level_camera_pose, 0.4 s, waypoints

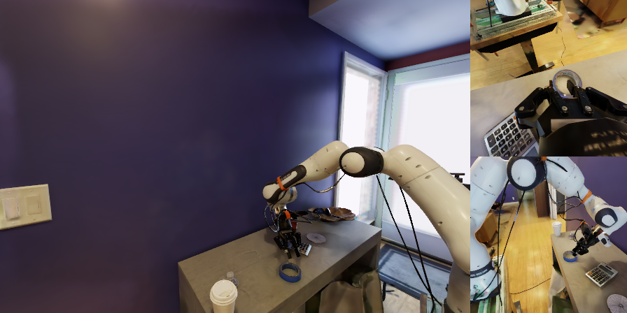R 264 565 807, 20 73 -65, -95 -1 -30, 41. Camera 636, 0 13 99, 100 1 0
R566641452520573435405499470041

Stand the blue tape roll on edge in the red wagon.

R569654447521574436405500469042
